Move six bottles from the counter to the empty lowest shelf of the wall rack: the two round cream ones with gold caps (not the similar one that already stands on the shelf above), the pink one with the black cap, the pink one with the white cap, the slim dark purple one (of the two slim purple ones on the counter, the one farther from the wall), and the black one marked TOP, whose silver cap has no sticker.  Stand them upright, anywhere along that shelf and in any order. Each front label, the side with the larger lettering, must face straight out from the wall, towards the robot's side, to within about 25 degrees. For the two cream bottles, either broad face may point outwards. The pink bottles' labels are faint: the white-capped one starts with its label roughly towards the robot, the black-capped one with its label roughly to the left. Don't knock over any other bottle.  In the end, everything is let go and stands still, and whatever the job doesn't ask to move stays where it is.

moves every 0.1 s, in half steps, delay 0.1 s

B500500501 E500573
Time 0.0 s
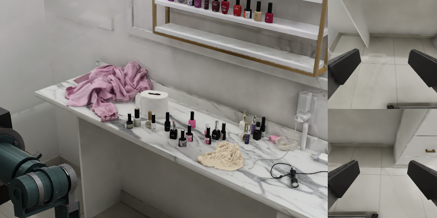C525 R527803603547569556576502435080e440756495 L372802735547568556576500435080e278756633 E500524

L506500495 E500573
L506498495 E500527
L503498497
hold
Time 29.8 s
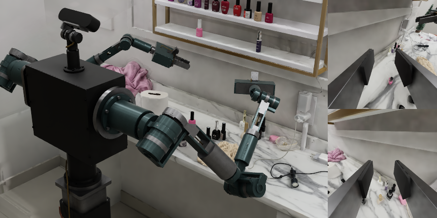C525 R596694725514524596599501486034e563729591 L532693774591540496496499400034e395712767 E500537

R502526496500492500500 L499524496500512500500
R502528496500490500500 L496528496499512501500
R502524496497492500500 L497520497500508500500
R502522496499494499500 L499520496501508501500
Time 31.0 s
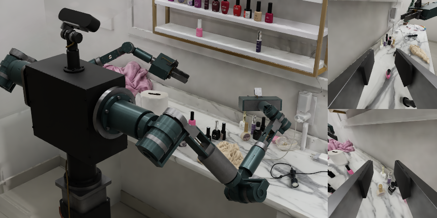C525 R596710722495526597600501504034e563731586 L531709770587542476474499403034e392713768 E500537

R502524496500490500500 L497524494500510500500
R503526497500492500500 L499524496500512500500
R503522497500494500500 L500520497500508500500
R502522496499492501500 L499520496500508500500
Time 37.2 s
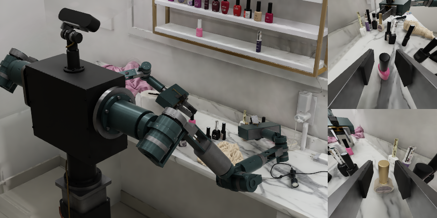C525 R593746732471527592596501530034e557729601 L539746760576544452447499415034e406715757 E500537

R498504504 L503506497
R498504504 L501504499
R499502501500500500467 L500500500499502499466
R500500500500500500467 L500500500499502499466
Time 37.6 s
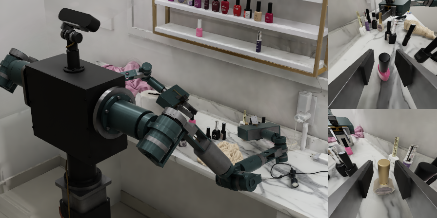C525 R593747733471527592596501530025e557729602 L539747760576544452447500415024e407715757 E500537

R500500500500500500486 L501500501500500500485
R500500500500500500486 L500498500500500500486
R500500500500500500486 L500498500500500500486
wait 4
L501494499
L501490499
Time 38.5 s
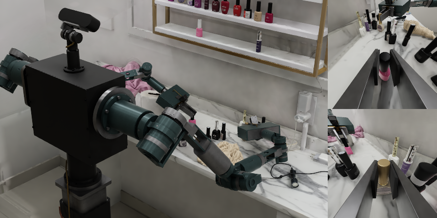C525 R593747733471527592596501530015e557729602 L539747760576543452446500416015e407714757 E500537

L506492495
L509496492501498501490
L508498490
L505500493
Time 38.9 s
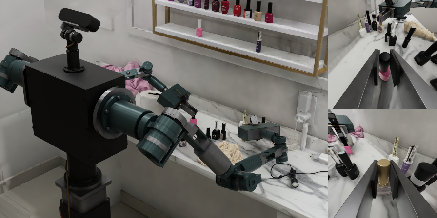C525 R593747733471527592596501530015e557729602 L540745759576544452447500415015e408714757 E500537

L506500495500496500490
L507500493500490500490
L505502493500490500490
L502504496
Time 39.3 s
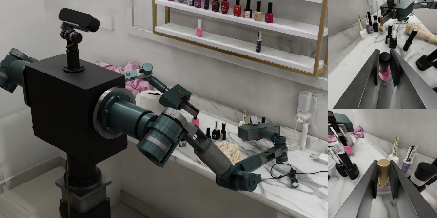C525 R593747733471527592596501530015e557729602 L542745757578544456451500413015e406717756 E500537

L501502499500484500490
L501500501500470500490
L499502496499468499490
L500504494500468500490
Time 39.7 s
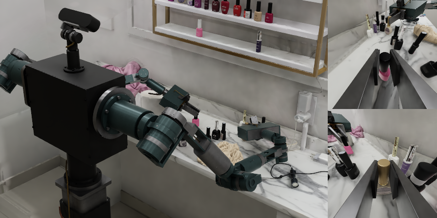C525 R593747733471527592596501529015e557729602 L543745758585544470466500406015e401723754 E500537

L497504494500468500490
L499502496500468500490
L499504496499468501490
L500502494497466500490
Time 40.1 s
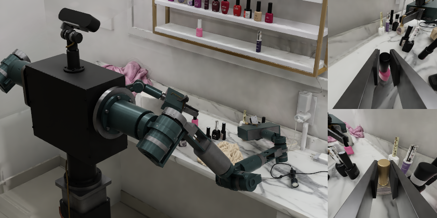C525 R593747733471527592596501530015e557729602 L543746759589545493492501400015e396733746 E500537

L500504494499466499490
L502500496499466499490e513530426
L502502493497468500490e517520436
L502502496500468500490
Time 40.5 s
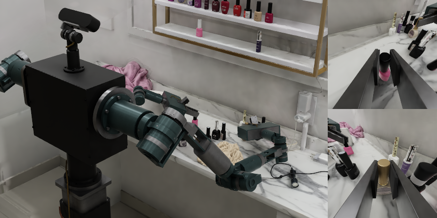C525 R593747733471527592596501530015e557729602 L543746759588544517519500402015e399741730 E500537

L502502496499468499490
L503502492497472500490e519502461
L502506493499480501490e507496502
L502506496501490499490
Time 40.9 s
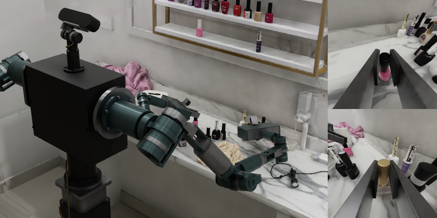C525 R593747733471527592596501530015e557729602 L543746758582545536540499409015e404743718 E500537

L500508500
L499510499e493494536
L500506500e492490553
L500500500501500501514
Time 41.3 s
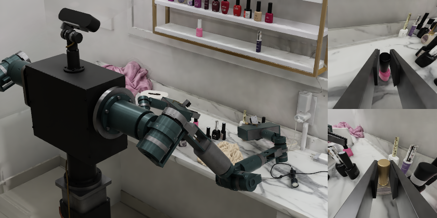C525 R593747733471527592596501530015e557729602 L543747758581543539544499410015e403743721 E500537

L500500500501500501514
L501500499500500500506
hold
hold
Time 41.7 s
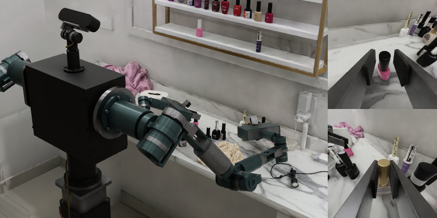C525 R593747733471527592596501530015e557729602 L543748758581544539544500410029e402741725 E500537

hold
L500498500500516500500
L501498499500532500500
L498496504503534500500e465470605
L499496501501534501500e468458605
L497496508503536500500
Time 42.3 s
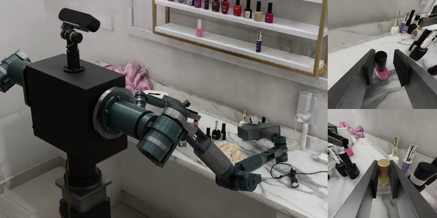C525 R593747733471527592596501530015e557729602 L544748757587545519522499403029e397737740 E500537

L498496504500536500500
L497498508501534501500
L498496504503534500500e495428572
L500494508503534500500e504426561
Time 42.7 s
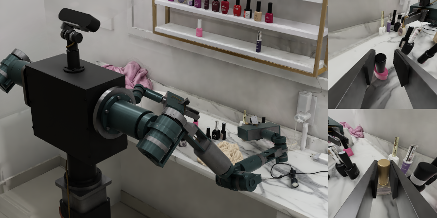C525 R593747733471527592596501530015e557729602 L543747756590544494494499400029e393723760 E500537

L500494506501534499500
L500494506504534499500
L501492507503534500500
L503492503500518500471e525510480
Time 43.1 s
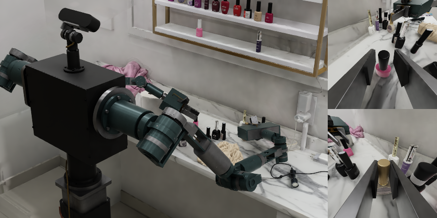C525 R593747733471527592596501530015e557729602 L542747756584545470467500406029e395710768 E500537

L506492503499502499471e508516485
L501500499499500499486
L500500497500500500486
L500500500500500500486
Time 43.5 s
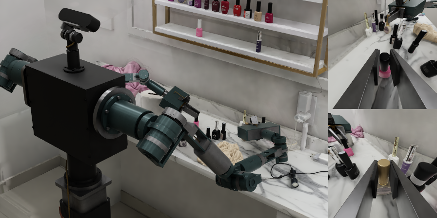C525 R593747733471527592596501530015e557729602 L543746757583544466463500407015e398711766 E500537

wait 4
R500488500 L500484500
R500476500 L500470500
R500452500 L500442500
R500430500 L500416503
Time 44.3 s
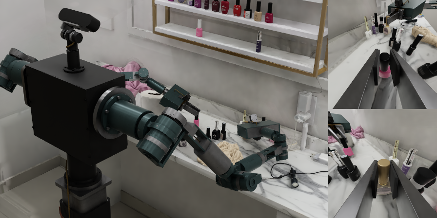C525 R592743733471527592595501530015e557728602 L543742756583544466462499407015e398710767 E500537

R501418499 L500404506500498500490e499480511
R501414499500502500490 L498404507500494500490e500484508
R509416495500508500490 L494416514499484499490
R512422489500514500490 L489426521500476497490
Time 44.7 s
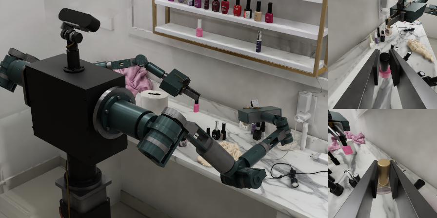C525 R593726733473527592596501528015e561726600 L543722758584544470467499406015e397705770 E500537

R516430482500522500490 L482434527501472499490
R519434477499528499490 L480440529501468499490e485516498
R518438475500530497490 L482442530499466499490e498534486
R520438474501530499490 L482440530499466499490
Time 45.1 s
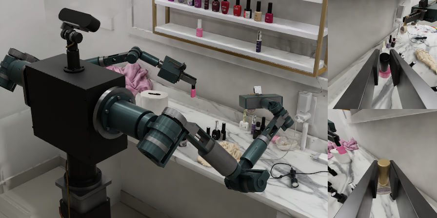C525 R596710729490528596599502510015e564726594 L539708765589544491490500400014e393703773 E500537

R521436476500528500490 L483440529501466499490
R522436474501530499490 L483438529500466497490
R522436474501530499490e501498504 L482442527499468499490
R521436476500530500490 L482440527499468499490e535500482
